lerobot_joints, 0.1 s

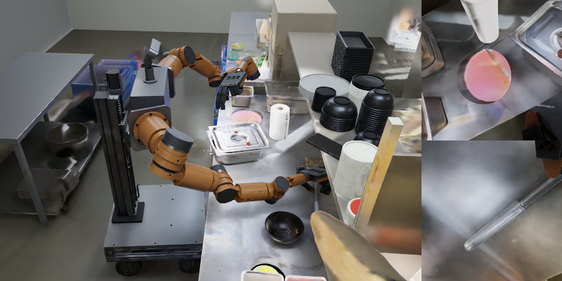R joints 151 -89 105 20 -74 11 -138, 878 -325 37, 8 -15 -99, -99 12 -10, 37, tips -97 -77 146, -94 -113 151, -71 -131 146, -37 -90 43, -19 -109 35. L joints -117 -52 -101 87 -126 -104 -101, 462 288 237, 7 2 -100, 13 -99 -1, 151, tips -94 47 167, -184 208 115, -160 232 111, -37 90 43, -19 109 34. Torso joints 500. Base. Camera 257 -1720 1324, 4 82 -56, 100 -5 0
{"right_j1.pos": 150.6, "right_j2.pos": -89.4, "right_j3.pos": 105.1, "right_j4.pos": 20.3, "right_j5.pos": -73.8, "right_j6.pos": 10.5, "right_j7.pos": -138.0, "right_grip.pos": 25, "right_thumb_x.pos": -96.7, "right_thumb_y.pos": -77.0, "right_thumb_z.pos": 145.9, "right_index_x.pos": -94.3, "right_index_y.pos": -113.4, "right_index_z.pos": 151.0, "right_middle_x.pos": -71.2, "right_middle_y.pos": -130.6, "right_middle_z.pos": 146.5, "right_ring_x.pos": -37.3, "right_ring_y.pos": -90.4, "right_ring_z.pos": 42.9, "right_little_x.pos": -18.9, "right_little_y.pos": -109.0, "right_little_z.pos": 35.1, "left_j1.pos": -117.2, "left_j2.pos": -51.6, "left_j3.pos": -100.6, "left_j4.pos": 87.4, "left_j5.pos": -126.1, "left_j6.pos": -104.2, "left_j7.pos": -100.8, "left_grip.pos": 100, "left_thumb_x.pos": -94.1, "left_thumb_y.pos": 46.7, "left_thumb_z.pos": 166.6, "left_index_x.pos": -183.6, "left_index_y.pos": 207.9, "left_index_z.pos": 114.7, "left_middle_x.pos": -159.5, "left_middle_y.pos": 231.8, "left_middle_z.pos": 111.4, "left_ring_x.pos": -36.7, "left_ring_y.pos": 90.4, "left_ring_z.pos": 42.8, "left_little_x.pos": -18.9, "left_little_y.pos": 109.4, "left_little_z.pos": 34.1, "t1.pos": 500.0, "forward.pos": 0.0, "left.pos": 0.0, "turn_left.pos": 0.0}

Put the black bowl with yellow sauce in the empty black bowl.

{"right_j1.pos": 146.9, "right_j2.pos": -83.4, "right_j3.pos": 86.3, "right_j4.pos": 27.8, "right_j5.pos": -75.5, "right_j6.pos": 7.4, "right_j7.pos": -115.3, "right_grip.pos": 24, "right_thumb_x.pos": -96.9, "right_thumb_y.pos": -77.0, "right_thumb_z.pos": 145.9, "right_index_x.pos": -94.7, "right_index_y.pos": -113.8, "right_index_z.pos": 151.3, "right_middle_x.pos": -71.6, "right_middle_y.pos": -131.2, "right_middle_z.pos": 146.6, "right_ring_x.pos": -37.7, "right_ring_y.pos": -90.7, "right_ring_z.pos": 42.1, "right_little_x.pos": -18.9, "right_little_y.pos": -109.0, "right_little_z.pos": 35.1, "left_j1.pos": -117.2, "left_j2.pos": -51.6, "left_j3.pos": -100.6, "left_j4.pos": 87.4, "left_j5.pos": -126.1, "left_j6.pos": -104.2, "left_j7.pos": -100.8, "left_grip.pos": 100, "left_thumb_x.pos": -94.2, "left_thumb_y.pos": 46.1, "left_thumb_z.pos": 166.9, "left_index_x.pos": -182.9, "left_index_y.pos": 207.4, "left_index_z.pos": 115.4, "left_middle_x.pos": -159.4, "left_middle_y.pos": 231.6, "left_middle_z.pos": 111.6, "left_ring_x.pos": -36.7, "left_ring_y.pos": 90.4, "left_ring_z.pos": 42.8, "left_little_x.pos": -19.0, "left_little_y.pos": 109.5, "left_little_z.pos": 33.9, "t1.pos": 500.0, "forward.pos": 0.0, "left.pos": 0.0, "turn_left.pos": 0.0}
